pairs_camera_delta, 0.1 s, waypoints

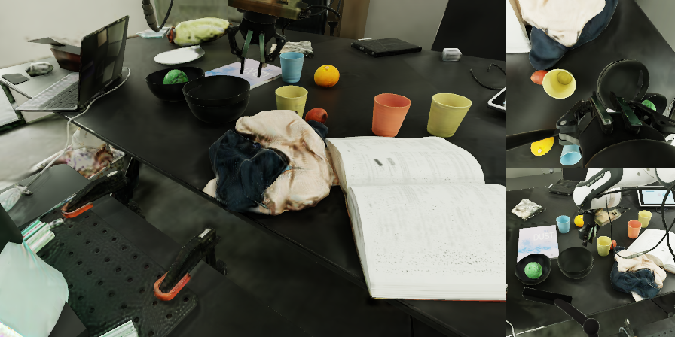R -5 -238 757, -16 79 59, -98 -20 -1, 38. Camera 378, -2 -81 -59

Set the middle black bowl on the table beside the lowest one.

position x=-3 y=+24 z=+17 rotation rx=+0.2 ry=-0.4 rz=+0.0 grip=-1
